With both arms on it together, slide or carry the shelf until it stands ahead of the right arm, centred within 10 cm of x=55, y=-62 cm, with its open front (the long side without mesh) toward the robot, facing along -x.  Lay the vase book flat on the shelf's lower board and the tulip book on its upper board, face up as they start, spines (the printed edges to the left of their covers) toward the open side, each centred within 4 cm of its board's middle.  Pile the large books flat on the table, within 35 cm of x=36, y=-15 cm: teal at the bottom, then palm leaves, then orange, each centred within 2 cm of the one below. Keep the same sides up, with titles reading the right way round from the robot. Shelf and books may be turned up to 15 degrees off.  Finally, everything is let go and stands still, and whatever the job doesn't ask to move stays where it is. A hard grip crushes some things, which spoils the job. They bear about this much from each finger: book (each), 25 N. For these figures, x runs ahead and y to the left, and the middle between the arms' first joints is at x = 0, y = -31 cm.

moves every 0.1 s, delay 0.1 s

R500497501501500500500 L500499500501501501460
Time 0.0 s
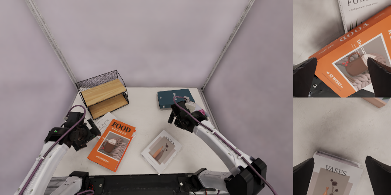C550 R557672343525578557591501459088 L428676318494591540576478561088

R501495502502501501500 L500499500502503502460
R502487504504501502500 L501497500504506505460
R503480507507502503500 L501495500506509508478
R504472509509503504500 L502494499509514512483
R504465510512503505500 L502493499511515515493
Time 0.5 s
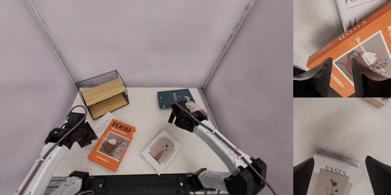C550 R558672344525578557591501458088 L430675317494590543581479554029

R502463511513502505500 L503493499513516517500
R501465510512502505500 L504493500514516518500
R500472509510501504500 L505494500514516518500
R500477508508501503500 L506494500515515518500
R500480507507501503500 L508495499515514518500
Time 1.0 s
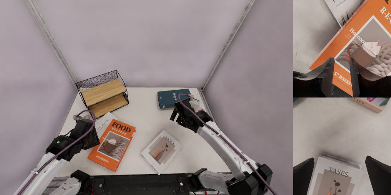C550 R559667345524575561590507457088 L436674314493582556595489529029

R499481507507501503500 L509495499516513518500
R499481507507501503500 L511495498516512518500
R499481507507501503500 L512495498517511517500
R499482506506501503500 L514496497517510516500
R499488505505500502500 L514497497517508516500
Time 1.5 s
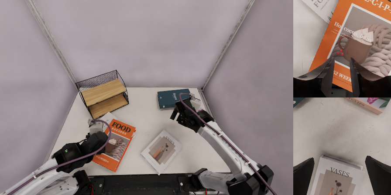C550 R559663346523573564590510457088 L445674311496572569600505500029

R499495503 L514499496517508516500
R499500502 L515499495517508516500
R499502501 L516501494518509516500
R499503501 L517500494518509515500
R500503500 L519498494519510514500
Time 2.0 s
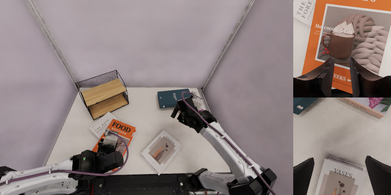C550 R559661347522572566589513457088 L456676306500562579595525481029

R500503500 L520498495519510514500
R500503500 L522498494519511514500
R500504499 L524498494519512513500
R500504499 L527497494519514512500
R500504499 L531496494519515510500
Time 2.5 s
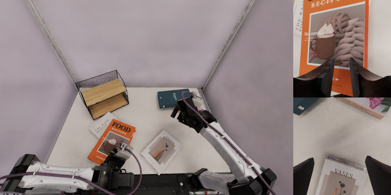C550 R559661347522571567589513457088 L467679300505551586583546468029

R500504499 L533496493519516511500
R500503499 L534497492520516512500
R500503499 L533498492520517512500
R500503499 L533497492519517512500
R500503499 L532496493518516511500
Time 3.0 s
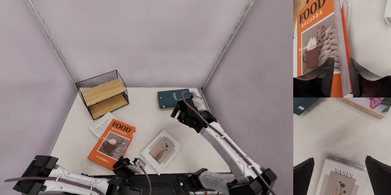C550 R559661347522571567589513457088 L479683296518541590566563458029

R500503499 L530497494518516511500
R500503499 L527498494517515511500
R501503499 L524498494517514510500
R501502499 L524496494516512509500
L522496495515511508500
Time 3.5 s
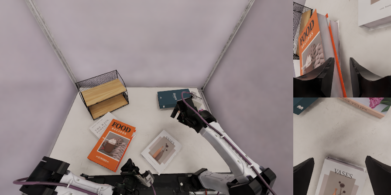C550 R559662347522572566589512457088 L489686292531534589546576455029

L520496495514510508500
L518496495513510507500
L518497495513510507500
L516498495513509506500
L516498495512509506500
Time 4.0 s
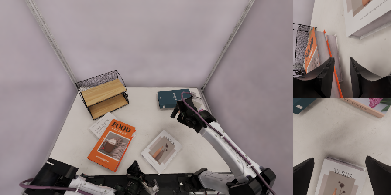C550 R559662347522572566589512457088 L496689291541529586530585457029

L516498495512509506500
L516497495511509506500
L515499494511510506500
L515500493510511507500
L516502493510512507500
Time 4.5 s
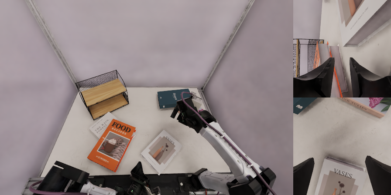C550 R559662347522572566589512457088 L501691289549524584514592465029

L516504493509513508500
L516505493509514508500
L513502494506511505500
L512501494506511505500
L511500495506511504500
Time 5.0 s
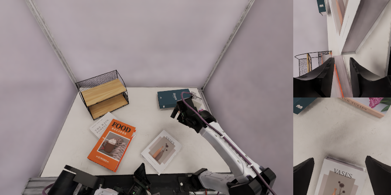C550 R559662347522572566590512457088 L505694288557524578498596472029

L509502496506511505500
L508505497506511506500
L508504498506511506500
L508502498505510504500
L506502499504508503500
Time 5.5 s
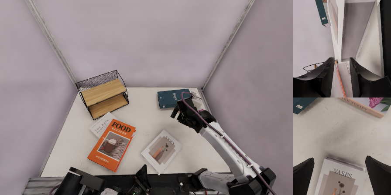C550 R559662347522572566590512457088 L508697287565525572486597480029

L505500500504506502500
L504499500502504500500
L503498501
L502498501
L501498502
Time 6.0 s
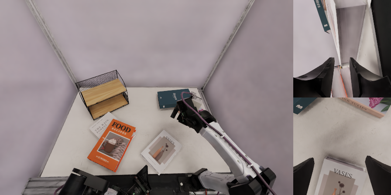C550 R559662347522572566590512457088 L509697286568525569482597484029

L501498502
L500499502
hold
hold
hold
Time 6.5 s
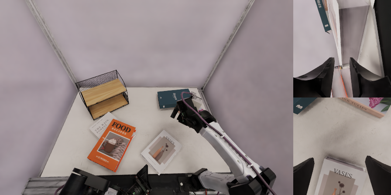C550 R559662347522572566590512457088 L509697287569524569483597484029

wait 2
L501502501
L502503502
L505507505
L508508506499499500500
L512506508
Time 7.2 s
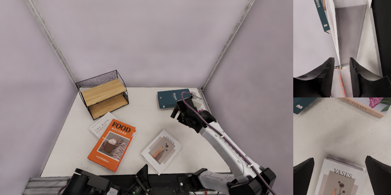C550 R559662347522572566590512457088 L509699288568525569481597484029

L515502507
L518497504498501496500
L518494502498501496500
L517494502499502496500
L517493502499501496500
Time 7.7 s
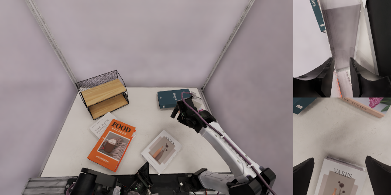C550 R559662347522572566590512457088 L511701292567526570480597483029

L515494502499501497500
L515494501499501497500
L514494501499501497500
L512494500
L511495499
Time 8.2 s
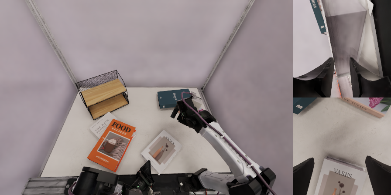C550 R559662347522572566590512457088 L513701294567526570481597482029

L510495497
L509495497
L509495497
L509495498
L508495498
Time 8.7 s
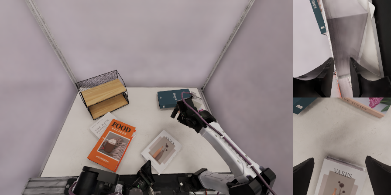C550 R559662347522572566590512457087 L514701293568525569482597482029

L504497498
hold
hold
hold
L500500500500500500493
L500500500500500500493
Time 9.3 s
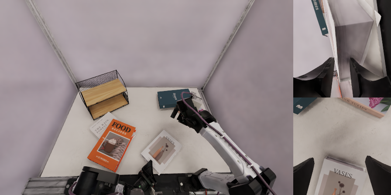C550 R559662347522572566590512457087 L515700293568525569483597482027

L500500500500500500486
L500500500500500500487
L500500500500500500488
L499500500500500500493
hold
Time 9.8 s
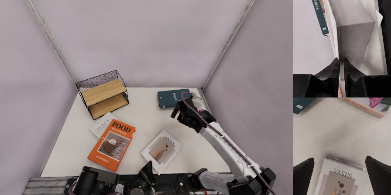C550 R559662347522572566590512457087 L515700293568524569484597482008

L499502500
L499502500
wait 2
L499502500500500501506
L499502500
L499500500
L499499501
L501491502502500499500
L502484503503500497500
L504474504505500496500
L505465506506500493500
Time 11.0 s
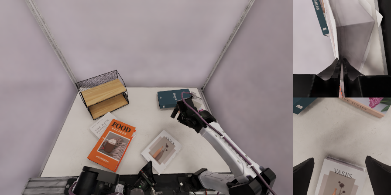C550 R559662347522572566590512457087 L516699293568524569483597483006

L504456505506500491500
L502449503506499488500
L500447501506499488500
L497448500507499488500
L495457501506498490500
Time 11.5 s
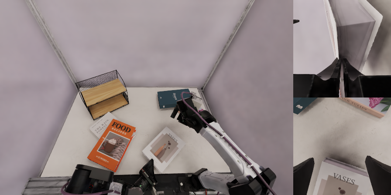C550 R559662347522572566590512457087 L517688294571516569488599490006

L493464502505498491500
L493473502504497493500
L493479501503498494500
L494482501502498494500
L494483501501498494500
